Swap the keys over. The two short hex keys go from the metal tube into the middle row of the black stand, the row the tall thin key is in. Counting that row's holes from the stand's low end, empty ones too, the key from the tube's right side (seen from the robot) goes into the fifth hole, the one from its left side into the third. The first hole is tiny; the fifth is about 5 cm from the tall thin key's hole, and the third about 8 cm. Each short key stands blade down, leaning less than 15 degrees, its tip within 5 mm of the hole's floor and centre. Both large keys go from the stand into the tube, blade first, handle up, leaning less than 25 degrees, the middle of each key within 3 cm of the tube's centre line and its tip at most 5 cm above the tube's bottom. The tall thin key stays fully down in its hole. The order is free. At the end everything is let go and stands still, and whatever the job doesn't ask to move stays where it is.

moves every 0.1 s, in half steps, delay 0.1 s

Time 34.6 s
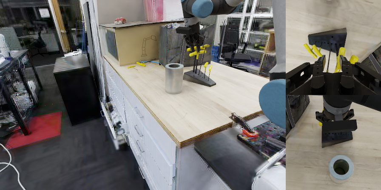C529 R573560488526595519446498584034

R509460558495538506500
R517460558494538509500
R518466549495534506500
R516472541496528505500
R511486521497516502500
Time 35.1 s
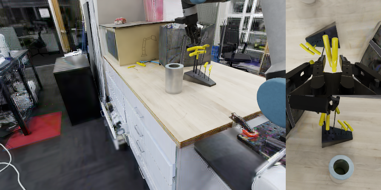C529 R575551501525597507472500596034

R507494510500506503500
hold
hold
R504496502
R504496502
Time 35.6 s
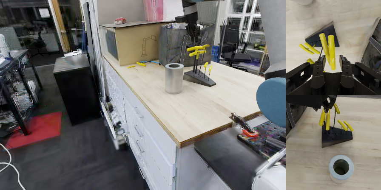C529 R576551502524597506477500597034

hold
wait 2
R500520500502496499500
R499564498502490496500
R499582496504488495500
R498556494500492497500
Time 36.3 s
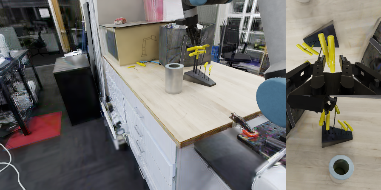C529 R576556503525597508473499596034

R496520495
R498506497
R499506498
R497506500
R497506500
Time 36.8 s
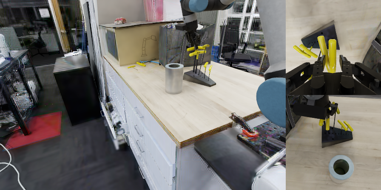C529 R576561502525596508471499596034

R499504498
hold
hold
hold
hold
R498500501500500500466
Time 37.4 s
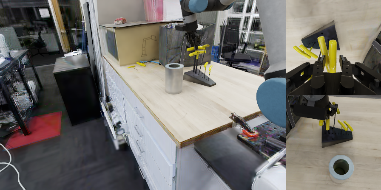C529 R576561502525596508471499596034

R500500500500500500466
R500500500500500500467
R500500500500500500481
R500500500500500500484
R500500500500500500484
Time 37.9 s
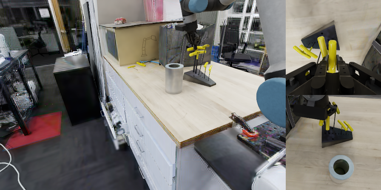C529 R576561502525596508471499596016

R500496500500500500484
R500490500
R500472500
R500454500
R500430500
R500418500
R501396502
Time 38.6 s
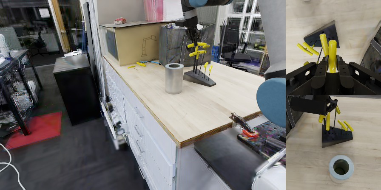C529 R576554502525596507471500596016

R500384503
R471386502502498499490
R442400499502494499490
R430424498502494499490
R438442497500494500490
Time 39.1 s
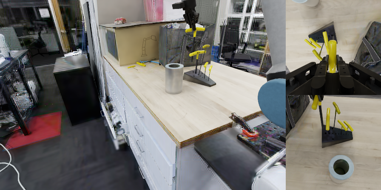C529 R570531502526596508469500595016

R464470500
R484488499
hold
hold
hold
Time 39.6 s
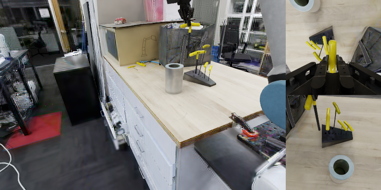C529 R564526501526596508467500594016

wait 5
R452484451496484498490
R360460330490446493490
R374464342491450494490
R361460282488436491490
R402472316490446493490
R419476345492456493490
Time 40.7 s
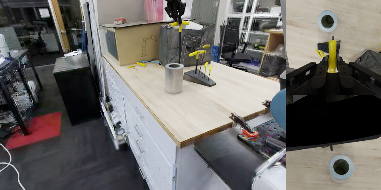C529 R540520469527596511438509578016

R481492459499488498490
hold
hold
hold
R496526505
R487590520
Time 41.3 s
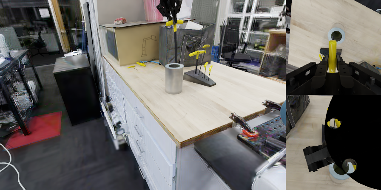C529 R534518457527596512429511569016

R480668530
R482716529
R490710513
R497650502
R500572497
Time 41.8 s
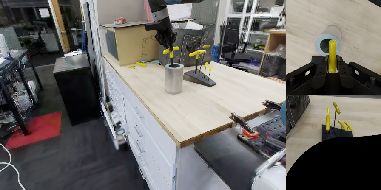C529 R531555462527596513429511569016

R500522497
R500506497
R499504498
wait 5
R500504500500500500518
R500506500500500500518
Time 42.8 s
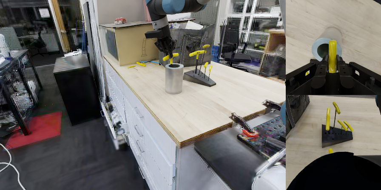C529 R531561462527596512429511569016

R500504500500500500518
R500502500500500500510
R500492500
R500484500
R498460497
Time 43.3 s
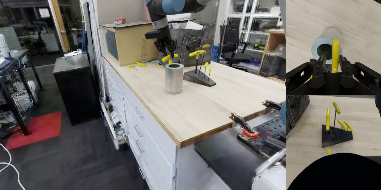C529 R531561462527595512429511569034

R495440496
R496450498
R498474501
R498492501
R498492501
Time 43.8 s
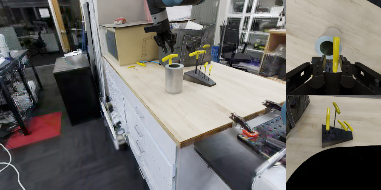C529 R530554461527595512429512569034

R500494500
R501494502
R501496502
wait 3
R545506546504512502500
R654524642514538505500
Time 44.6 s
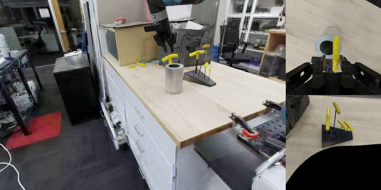C529 R531553462527595512429511570034

R763540712522562506500
R702532652515546503500
R646524592510532500500
R556512533503512500500
R544512524503508500500
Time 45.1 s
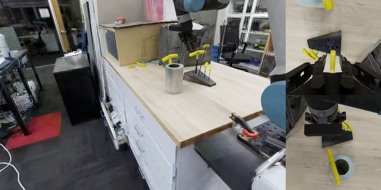C529 R569558492529595514454501589034

R500506500
R500504500
hold
hold
R501522502
R502556503500502497500
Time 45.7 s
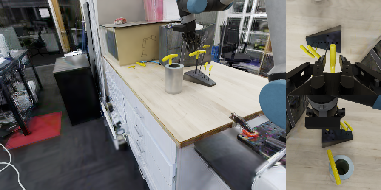C529 R571559493529595515455500589034

R504570502
R503548500
R502518499
R500506500
R500506500
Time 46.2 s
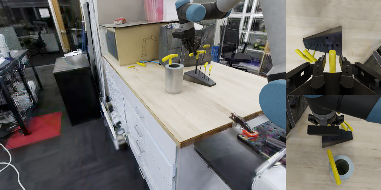C529 R572568494530594515456500590034

R499504498
hold
hold
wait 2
R500500500500500500466
R500500500500500500466
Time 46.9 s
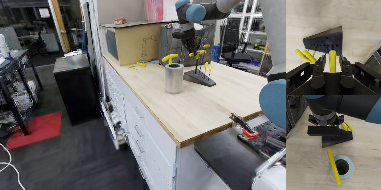C529 R572568494530594515456500590033

R500500500500500500467
R500500500500500500482
R500500500500500500484
R500500500500500500484
R500494500500500500484
R500490500
R499472498
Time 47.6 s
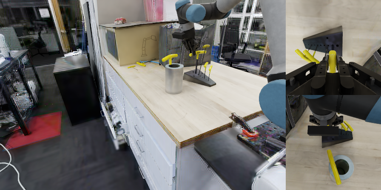C529 R572568494530594514456500590016

R498454501
R498428501
R497416502
R479408473
R461408446
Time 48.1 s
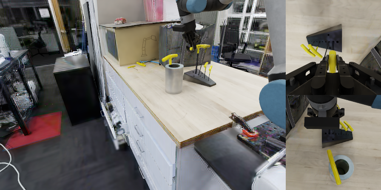C529 R572557493530594514456501590016

R448410422
R447414417
R446420413502490503490
R446422413504482505490
R445424411504476505490
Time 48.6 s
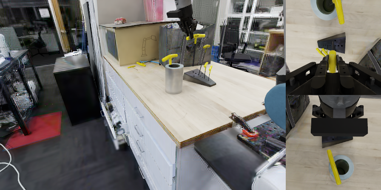C529 R560539476529595515453500588016

R443424413505476504490
R442426411505476504490
R442426411505476504490
R443426410504478505490
R443426410504478505490
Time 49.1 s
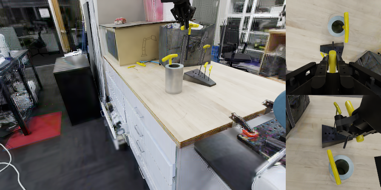C529 R547523455522595523437496578016

R453438422504480505490
R461448436504482505490
R479470466502490503490
R491484484
R500494497
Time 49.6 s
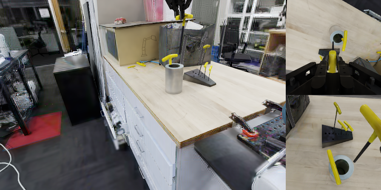C529 R538512442516595527428493569016

R502494499
R500494500
R500496500
hold
hold
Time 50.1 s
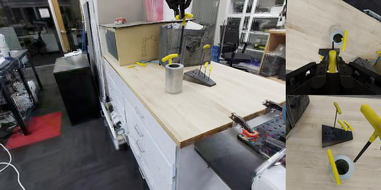C529 R538512441516595527428492569016

hold
R496516505
R489558519
R483614533500502500490
R480664540
R482694536499504498490
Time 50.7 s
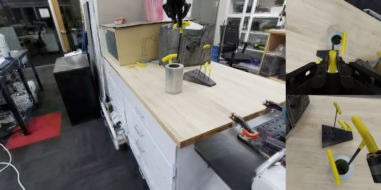C529 R536524445516595528428492569016

R490702523
R497688510
R503652498500502500490
R505600494
R504548495
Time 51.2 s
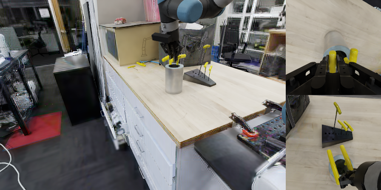C529 R535564449517595527430492571016

R502516499
R500506500
R500504500
R500504500
R500504500
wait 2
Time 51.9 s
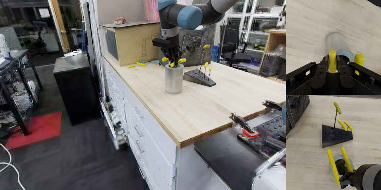C529 R535568448517595527430492571016

hold
R500502500500500500518
R500504500500500500518
R500504500500500500518
R502502499500500500511
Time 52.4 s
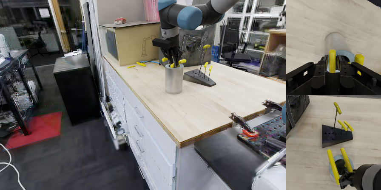C529 R535568449517595527430492571028

R502494499
R500486497
R498452494
R497420492
R494398492500500500540
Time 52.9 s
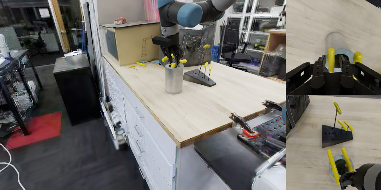C529 R535563448517595527430493571034

R494398492500500500540
R493400490500500500540
R493400490501500502539
R495434494501500502527
R498468497501500502516
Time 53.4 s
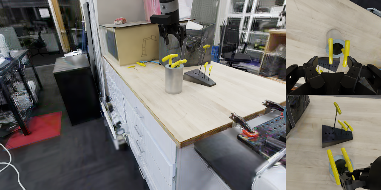C529 R533542446517595526430493571075

R499494498
R500496500
R500496500
hold
hold
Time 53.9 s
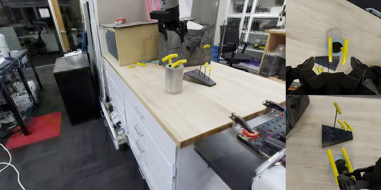C529 R533540446517595527430492571085

hold
hold
hold
hold
hold
